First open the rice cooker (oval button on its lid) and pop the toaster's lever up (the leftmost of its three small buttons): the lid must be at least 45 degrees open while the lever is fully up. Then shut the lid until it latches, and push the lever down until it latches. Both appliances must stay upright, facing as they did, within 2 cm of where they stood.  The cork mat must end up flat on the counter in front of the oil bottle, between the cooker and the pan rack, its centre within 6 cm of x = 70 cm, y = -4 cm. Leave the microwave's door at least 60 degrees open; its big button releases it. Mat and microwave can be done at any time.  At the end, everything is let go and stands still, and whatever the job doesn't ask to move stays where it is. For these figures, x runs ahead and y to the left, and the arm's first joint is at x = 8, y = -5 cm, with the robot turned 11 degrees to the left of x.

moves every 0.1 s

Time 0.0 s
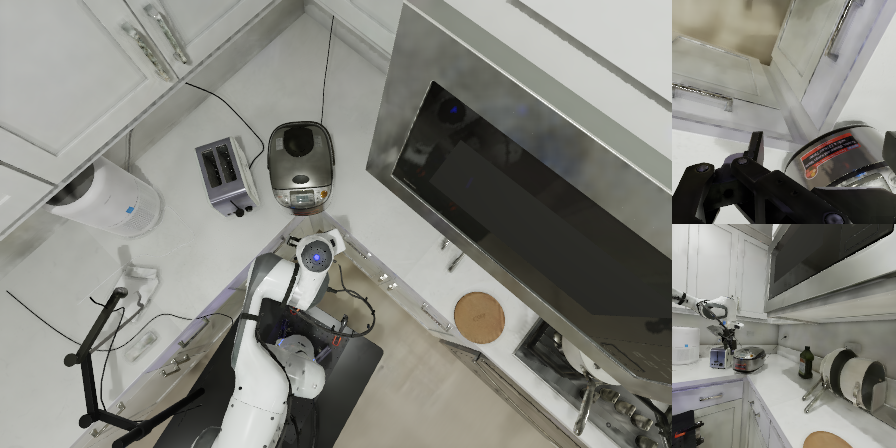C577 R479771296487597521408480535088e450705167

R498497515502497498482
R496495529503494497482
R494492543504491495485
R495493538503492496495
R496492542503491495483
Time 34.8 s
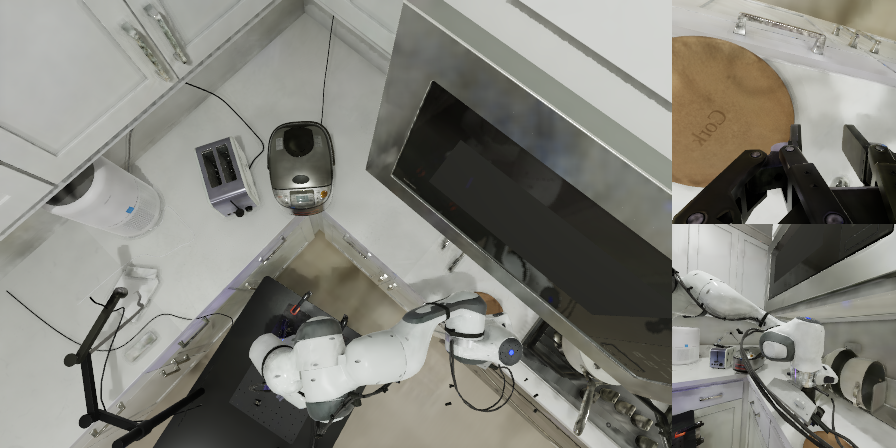C577 R610805243500597522412489546035e496705217

R550496492501501501500
R543495494
R544498494501500501506
R546500495501500501506
R550501495
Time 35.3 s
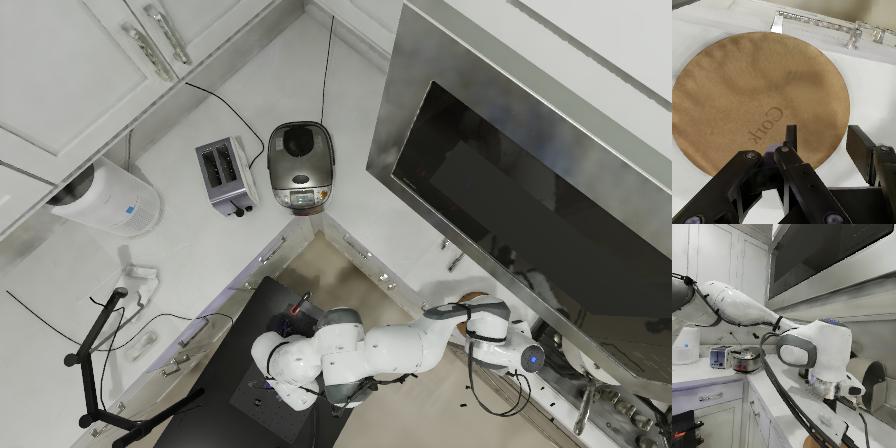C577 R624807237500598521414489550041e508713222

R542499497
R543503497501499500500
R544505497
R547505496
R541504498502498500500
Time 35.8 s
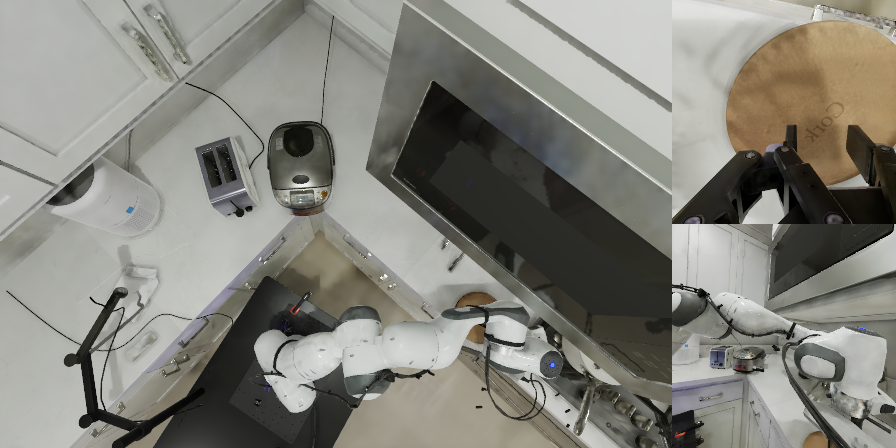C577 R638812232500598520415489552041e520724223

R537504498502497500500
R533503501503497500500
R530501503503497500500
R526499504503496500500
R523497505502497499500
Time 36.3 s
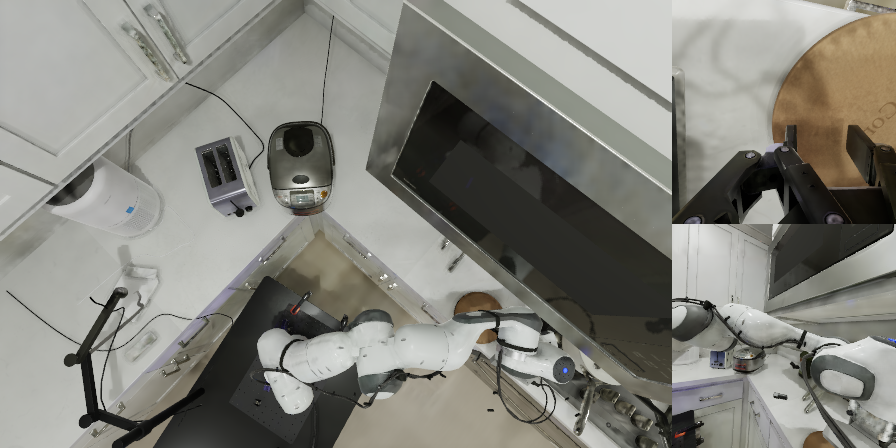C577 R647816229499598520415489552041e529734220

R519496506502497499500
R516495508502497499500
R514494508503497500500
R514494508503497500500
R514494507503498500500
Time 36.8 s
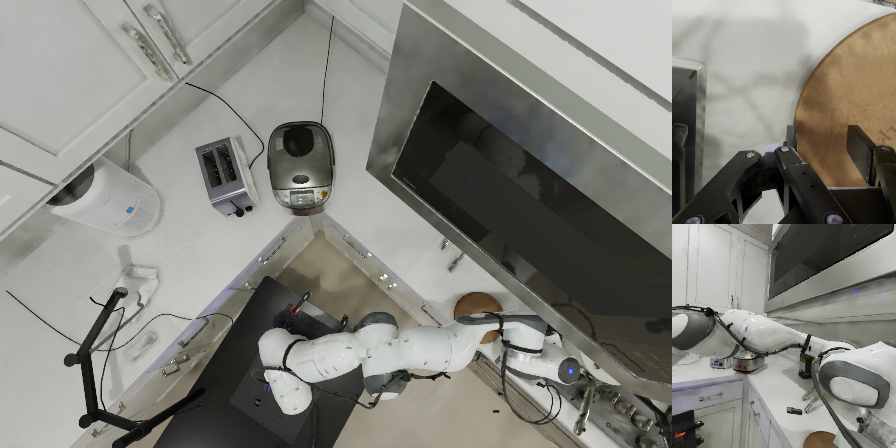C577 R651818228499598520415489551041e532739219

R512494508503498500500
R509493509503498500500
R506492511503498500500
R504490511503499500500
R503489511
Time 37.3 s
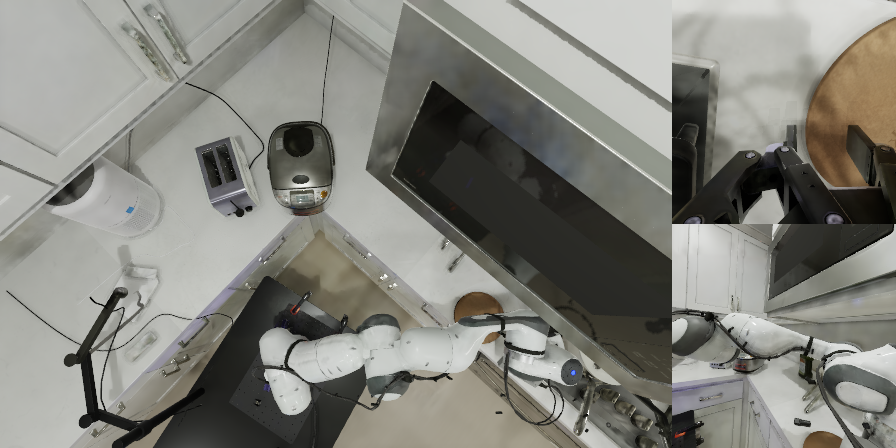C577 R653819227499598520414489550041e534742217

R503489511
R503491509
R502495505
R501499502
hold
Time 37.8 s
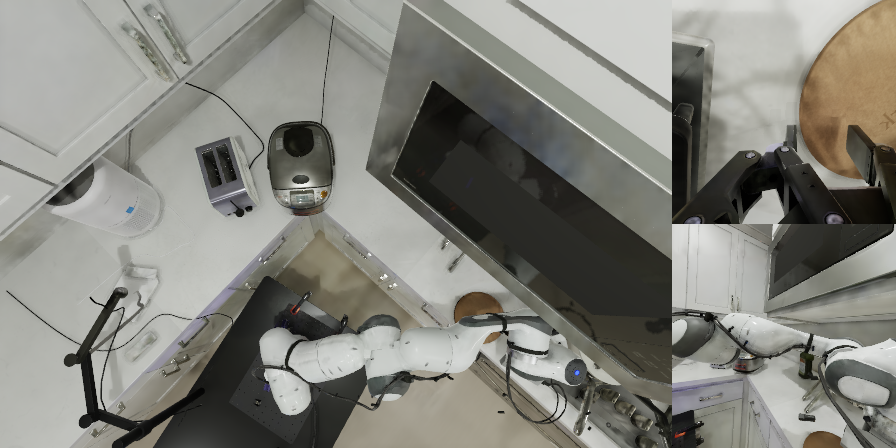C577 R654816230499597523414488549041e535743217

hold
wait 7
R500503500
R500509499
R500515499
R500520498
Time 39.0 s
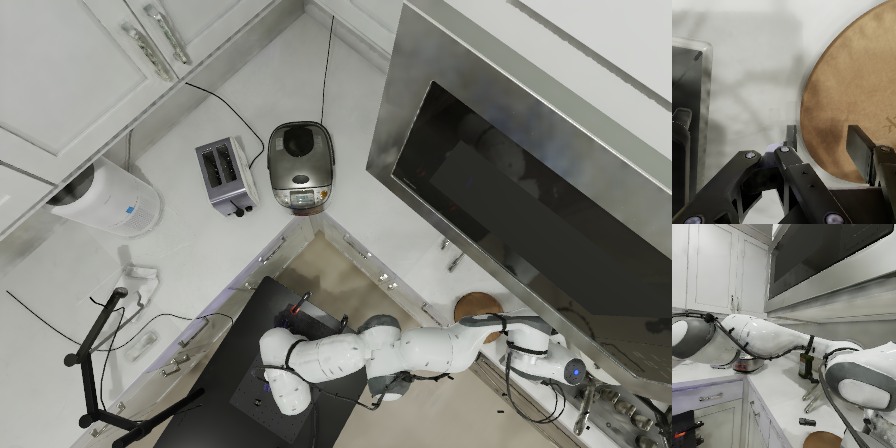C577 R653818230498597522414487550041e535744217

R500524498499501499500
R501524497
R493519501499501499500
R483514506498501500500
R474510511497500500500
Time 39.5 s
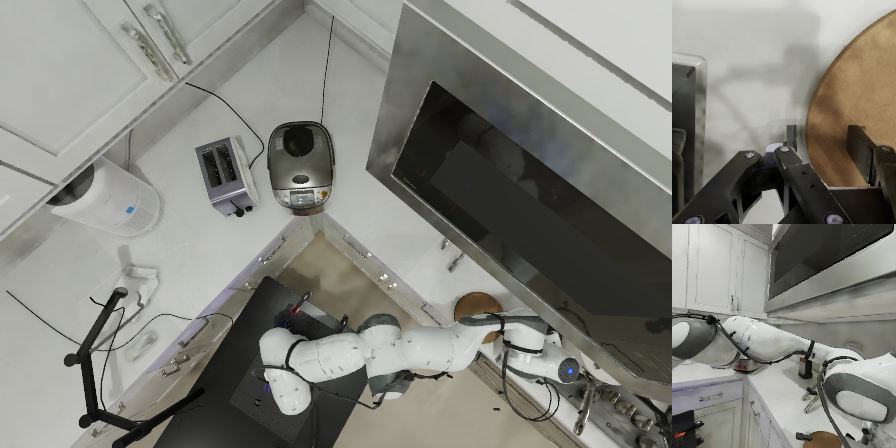C577 R653823230499597522415487551041e534743218

R464510514496500502500
R457509515494500503500
R452510513494500503500
R451510511493501503500
R449510509493501503500
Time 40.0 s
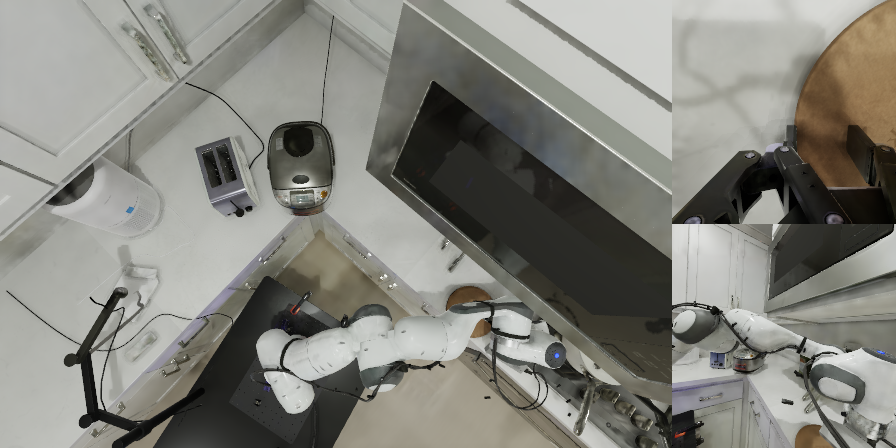C577 R644823237497598519416488552041e528734225

R448510508494501504500
R448511508494500504500
R448511507494500503500
R449510507494500503500
R448508507493500503500
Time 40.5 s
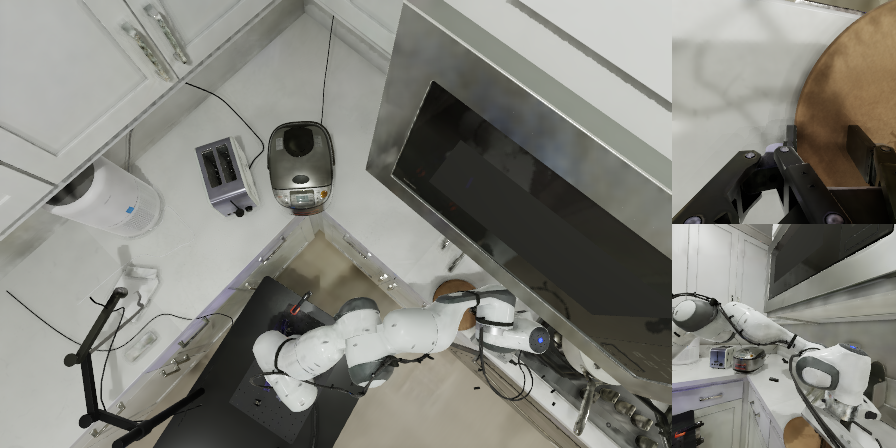C577 R631823242494599514417487554041e519726229

R449506506493500503500
R449506506494501503500
R450506506494501502500
R451506506495503502500
R451506505495505502500
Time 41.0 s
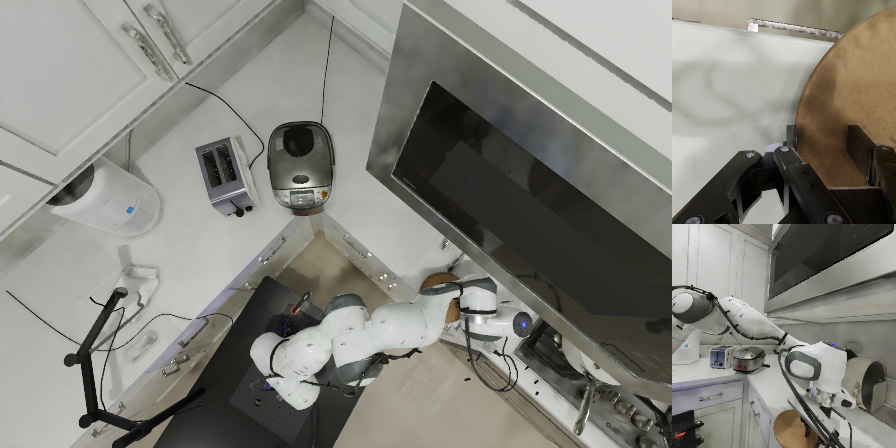C577 R618823248490599509419487557041e511719231

R450506505497508501500
R451503504497511500500
R451503506498513500500
R451503509498514500500
R454505513499514500500
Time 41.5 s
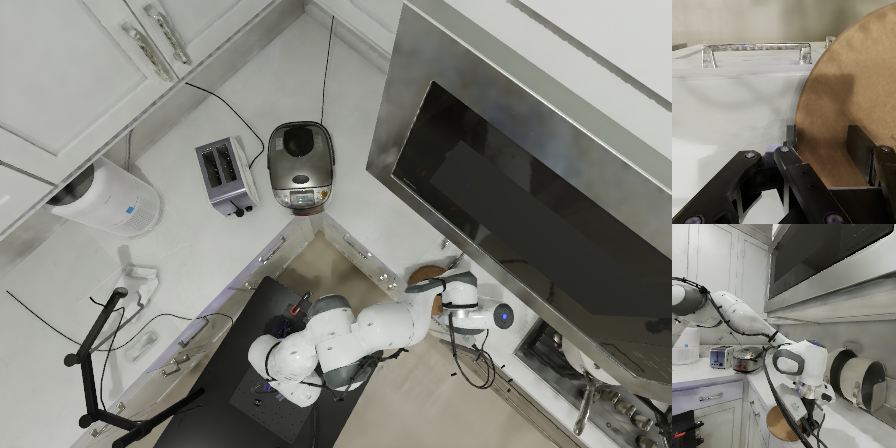C577 R606823253490599509430487570041e502712230

R456505516499514499500
R460506518499513499500
R462506520498511499500
R464505521498510499500
R465507523498511499500e479488492
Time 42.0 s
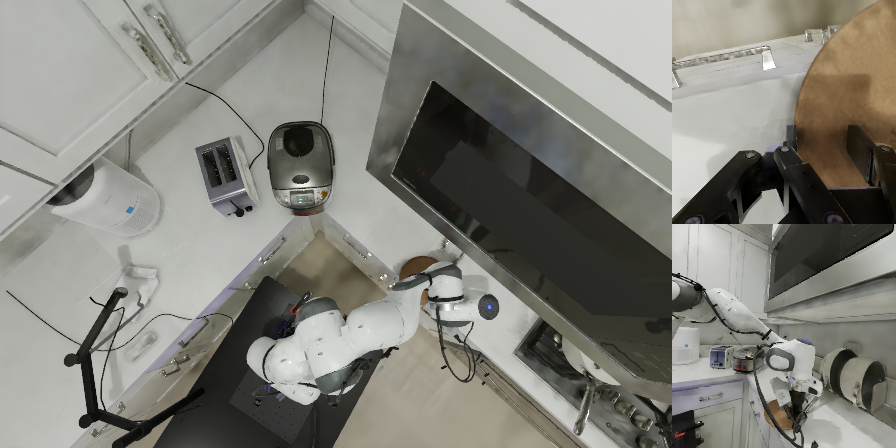C577 R598823261492599511441486579041e496709228

R460507530498511499500
R458504533498511499500e476487491
R453505539498512499500
R454505538498511499500e476487492
R450507544498511499500
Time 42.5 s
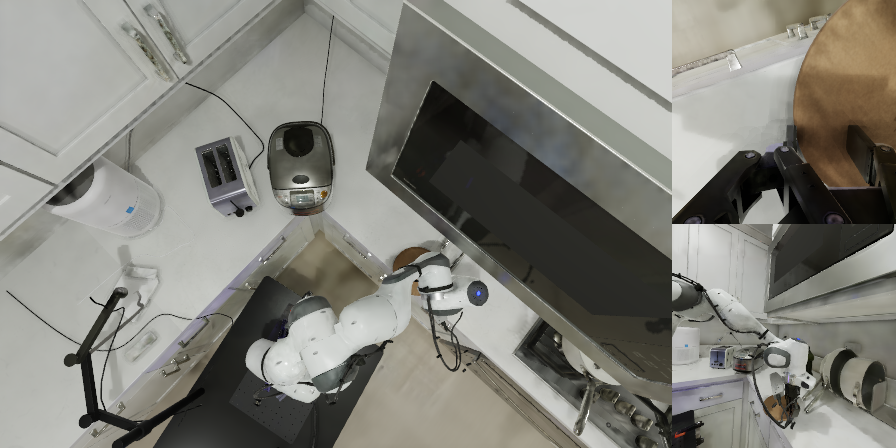C577 R592823271493599511452487587041e493707229

R454506540499508499500
R464507530499506499500
R472507522499505499500
R475507520499504499500
R475505522498503499500
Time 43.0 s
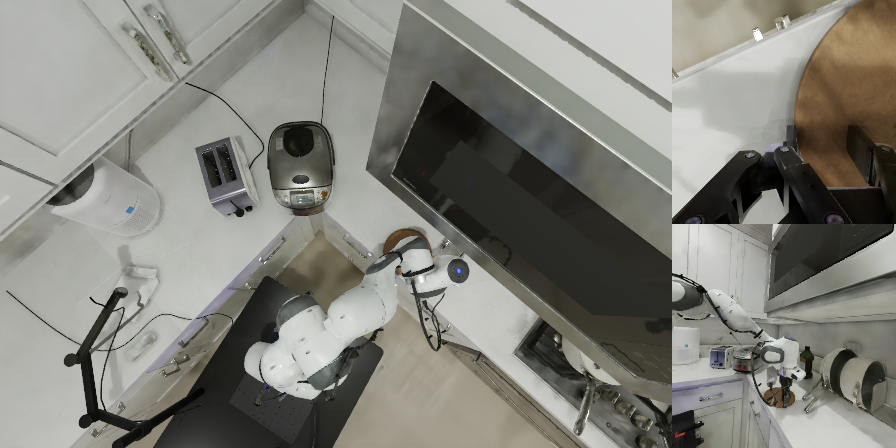C577 R582823286494599512460487591041e488706230

R475505524
R475506526498501499500
R482506516
R485506514
R488506512498500498500
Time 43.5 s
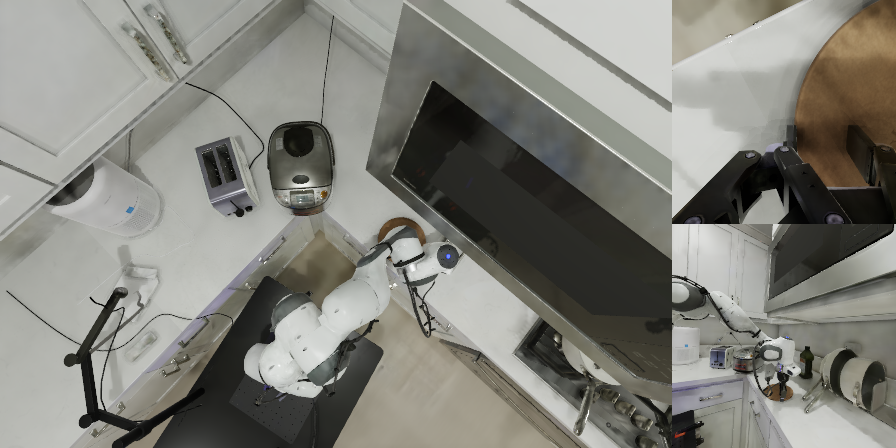C577 R575823296493599512462486592041e486706232

R489505512
R492506509
R493506508498500498500
R495508507
R496507506498500498500
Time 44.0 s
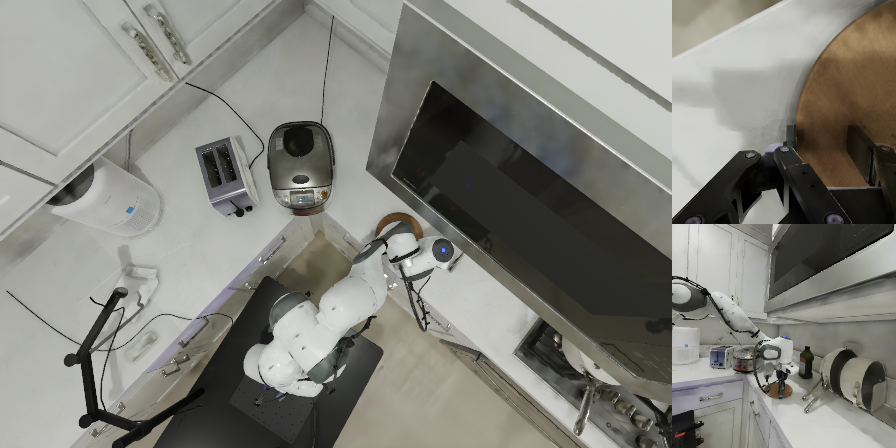C577 R572823300493599513463486592041e485706233

R496507507498500498500
R496507507498500498500
R496508508498500498500
R496509507498499498500
R497509505498499498500
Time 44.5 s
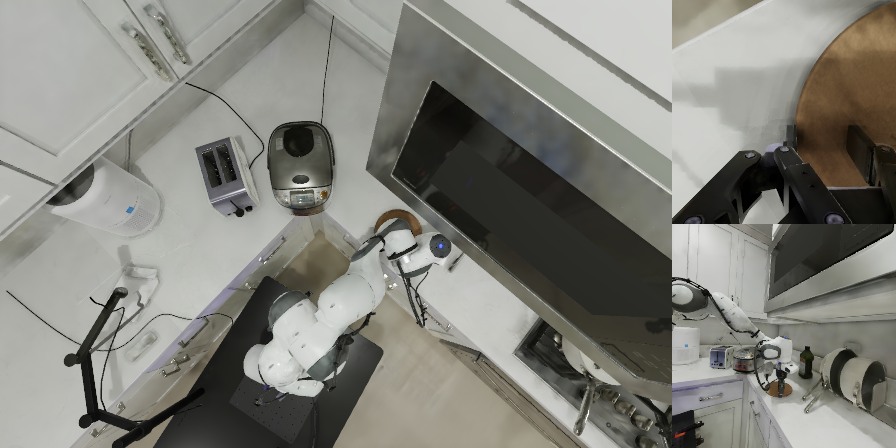C577 R571823303494599513464486592041e485706234

R498509502498499498500
R499509500
R499509499
R500500500500500500500
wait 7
R502479490502499498500
R505459480504498496500
R506444463510496492512
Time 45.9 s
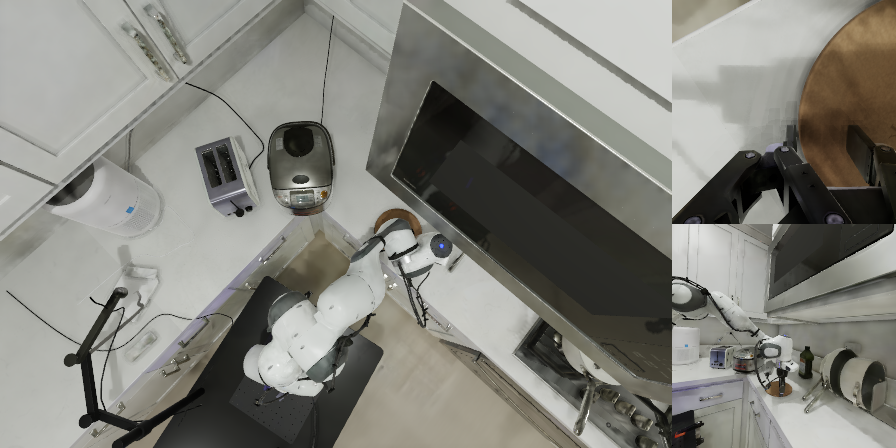C577 R574819302496599514464486592042e484705230

R504436449516494488512
R497437438520492486520
R489441432523490486510
R485444433523488485517
R484444437524487484509
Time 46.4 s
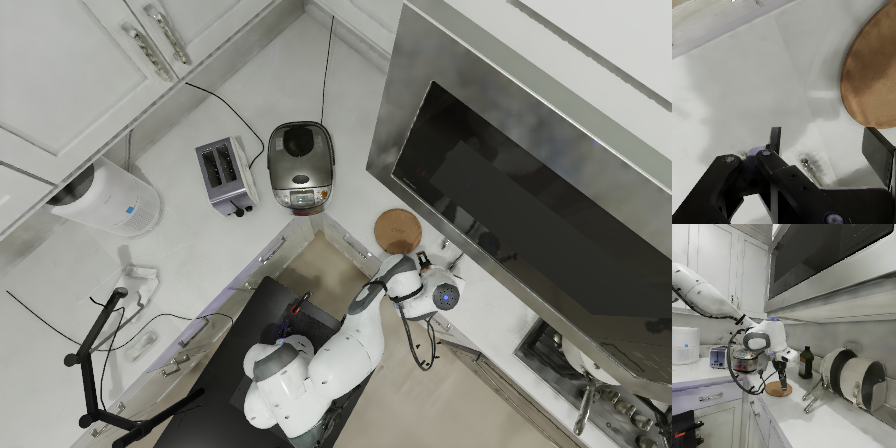C577 R581797282512593534456474586067e477698201

R486444442524487483514
R488444446524488482507
R492443450523488481510
R494443453523488481505
R497443457522488481507
